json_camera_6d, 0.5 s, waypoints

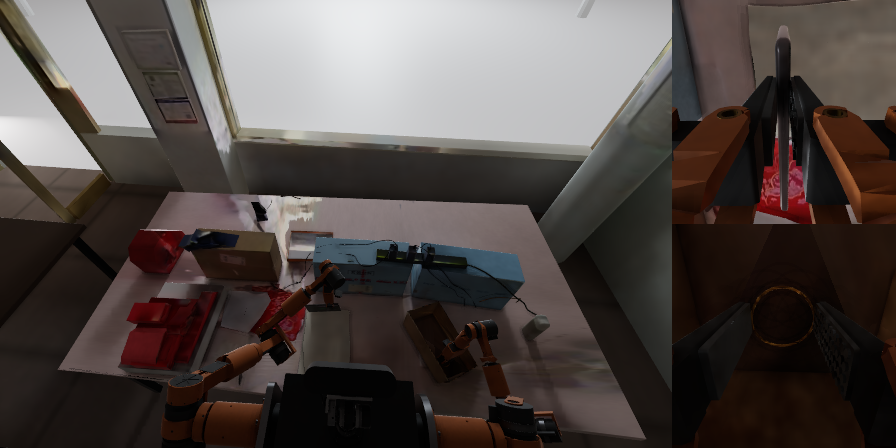R 476 593 1303, 0 66 75, 93 -28 24, 42. L -22 359 1332, 5 64 77, -5 77 -64, 7. Camera 1419, -1 -66 -75
{"right": {"position": [0.476, 0.593, 1.303], "rotation": [-0.374, -0.697, 0.612, 0.927, -0.283, 0.244], "gripper": 0.042}, "left": {"position": [-0.022, 0.359, 1.332], "rotation": [0.997, 0.010, -0.070, -0.052, 0.768, -0.638], "gripper": 0.007}}

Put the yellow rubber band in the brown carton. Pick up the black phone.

{"right": {"position": [0.475, 0.605, 1.319], "rotation": [-0.382, -0.699, 0.604, 0.924, -0.287, 0.253], "gripper": 0.052}, "left": {"position": [0.012, 0.353, 1.319], "rotation": [0.931, -0.340, 0.129, 0.309, 0.552, -0.775], "gripper": 0.000}}
